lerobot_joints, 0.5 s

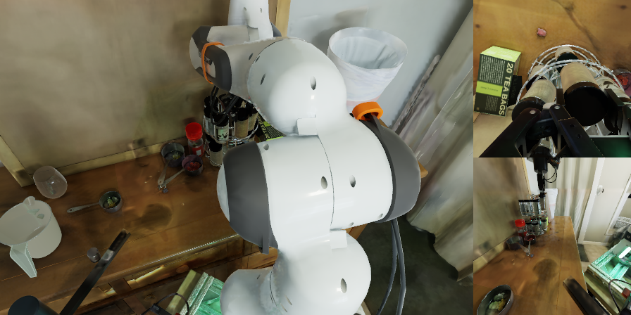R joints 14 -5 21 -118 2 114 -23, 431 315 249, 0 2 -100, -86 52 2, 44. Camera -186 25 898, 56 28 -78, 46 -89 2
{"j1.pos": 14.1, "j2.pos": -4.7, "j3.pos": 21.3, "j4.pos": -118.1, "j5.pos": 1.8, "j6.pos": 114.3, "j7.pos": -23.5, "grip.pos": 50}

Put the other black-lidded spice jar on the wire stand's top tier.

{"j1.pos": 14.1, "j2.pos": -4.4, "j3.pos": 21.4, "j4.pos": -119.0, "j5.pos": 1.7, "j6.pos": 116.1, "j7.pos": -23.5, "grip.pos": 30}
